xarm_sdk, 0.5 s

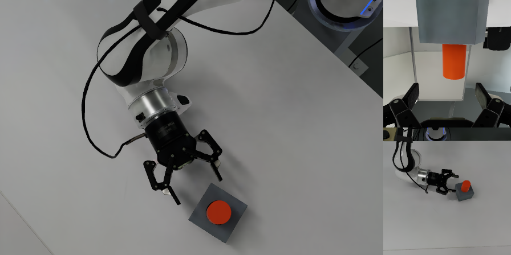R 680 151 146, 22 97 -1, -98 22 1, 86. Camera 732 187 984, -15 -17 -97, -74 67 0
arm.set_servo_cartesian([680.4, 151.0, 145.9, 143.0, 89.5, -139.8])
arm.set_gripper_position(850)

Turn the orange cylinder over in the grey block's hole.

arm.set_servo_cartesian([667.4, 152.7, 159.8, 123.5, 89.6, -159.4])
